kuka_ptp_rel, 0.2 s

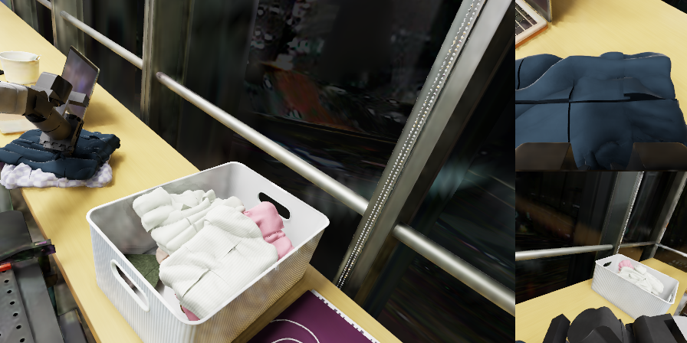R joints 47 161 141 -27 -2 -2, 442 483 39, 44 53 -73, 77 -64 0, 14. Camera 310 -412 551, 59 64 -48, 79 -57 21

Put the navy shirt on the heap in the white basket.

PTP_REL {A1 0.03, A2 0.09, A3 0.28, A4 -0.25, A5 0.14, A6 0.05}
GRIP(0.0)
